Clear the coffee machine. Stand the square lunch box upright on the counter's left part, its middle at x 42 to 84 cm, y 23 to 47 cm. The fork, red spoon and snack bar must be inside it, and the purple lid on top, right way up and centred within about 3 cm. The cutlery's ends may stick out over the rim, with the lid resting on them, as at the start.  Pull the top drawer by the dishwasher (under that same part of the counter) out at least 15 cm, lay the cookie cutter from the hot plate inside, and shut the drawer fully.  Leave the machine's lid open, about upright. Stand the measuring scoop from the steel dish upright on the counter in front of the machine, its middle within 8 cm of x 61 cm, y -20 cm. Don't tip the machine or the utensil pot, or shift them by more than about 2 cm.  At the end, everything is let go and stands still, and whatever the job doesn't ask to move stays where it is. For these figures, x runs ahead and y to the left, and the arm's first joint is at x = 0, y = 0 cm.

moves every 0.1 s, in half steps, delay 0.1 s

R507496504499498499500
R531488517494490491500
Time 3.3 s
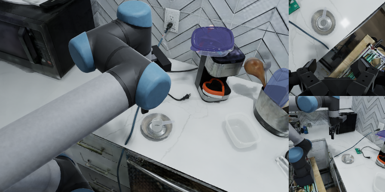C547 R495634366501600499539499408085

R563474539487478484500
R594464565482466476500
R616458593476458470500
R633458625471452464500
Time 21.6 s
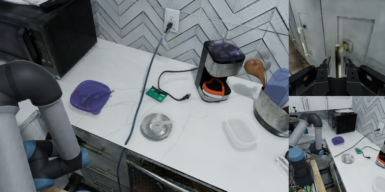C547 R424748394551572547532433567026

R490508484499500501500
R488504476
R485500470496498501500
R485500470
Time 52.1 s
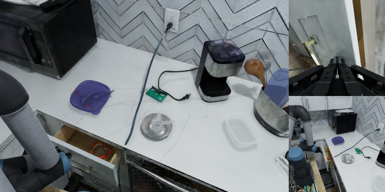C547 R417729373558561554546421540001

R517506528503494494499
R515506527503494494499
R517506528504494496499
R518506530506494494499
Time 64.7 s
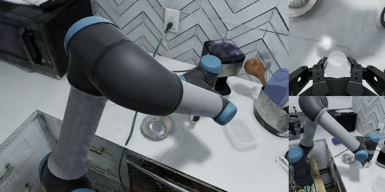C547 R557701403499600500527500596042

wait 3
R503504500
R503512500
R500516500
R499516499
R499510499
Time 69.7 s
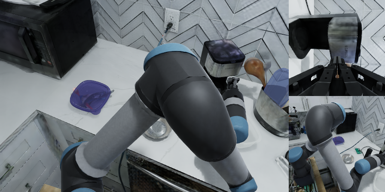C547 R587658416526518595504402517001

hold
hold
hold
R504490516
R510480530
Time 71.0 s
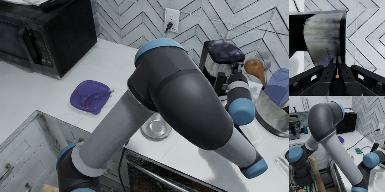C547 R591647427524517596504401517001

R497452511
R496448516
R495446530
R491446539
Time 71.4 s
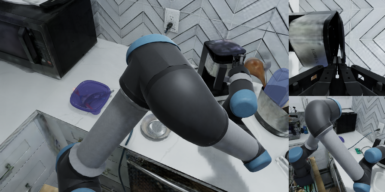C547 R591640430524517596504402517001

R491444551
R488442554
R488442556
R488444556
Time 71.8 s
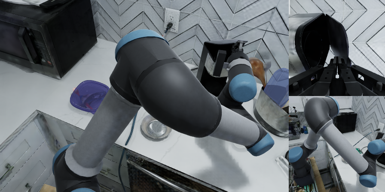C547 R590632438524517596504402517001

R488448559
R488450562
R489462552
R491472539
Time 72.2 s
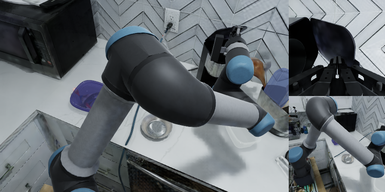C547 R588622449524517596504401517001

R493484532
R493486532
R494490525
R495492524
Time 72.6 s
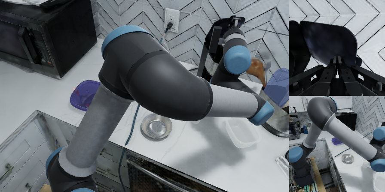C547 R587619454524517596504401517001

R495494527
R494494534
R494496531
R494496531
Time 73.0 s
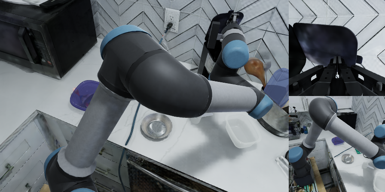C547 R586617459524517596504401516001

R495496532
R495498527
R495500527
R494502525
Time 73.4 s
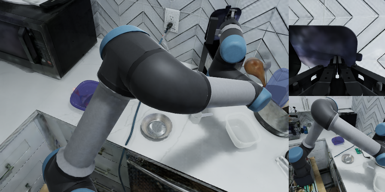C547 R585616464524517596504401517001

R494502528
R495502524
R497502517
R498504510
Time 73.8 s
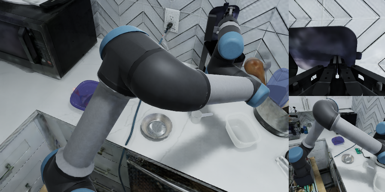C547 R585616468524517596504401516001

R499504504
R500504503
R496484473
R492464443
R491446419499500501540
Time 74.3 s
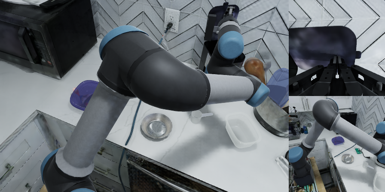C547 R584614464524517596504401517001

R491442416500500500540
R491440416500500500540
R491442416500500500540
R494462448500500500540
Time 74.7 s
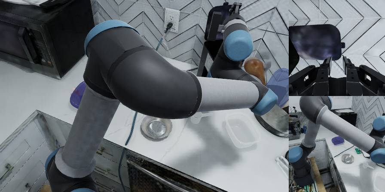C547 R583604449523518596505402517036

R496482476500500500540
R499496499501500499538
R499498499500500500527
R499498499500500500515
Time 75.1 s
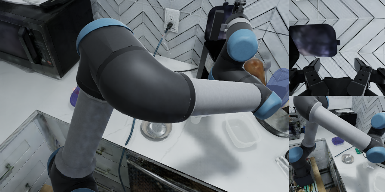C547 R582602446524517596504401517081

hold
hold
hold
hold
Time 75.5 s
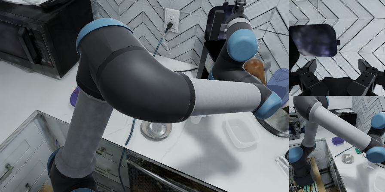C547 R582602446523518596505402517085

hold
hold
hold
hold
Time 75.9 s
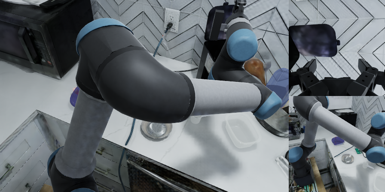C547 R582602446523518596505402517085

hold
hold
hold
hold
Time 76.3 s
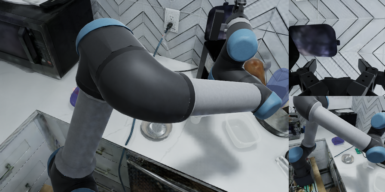C547 R582601446523518596505402517085

hold
hold
hold
hold
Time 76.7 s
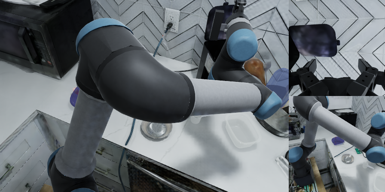C547 R582601446524518596505402517085

done
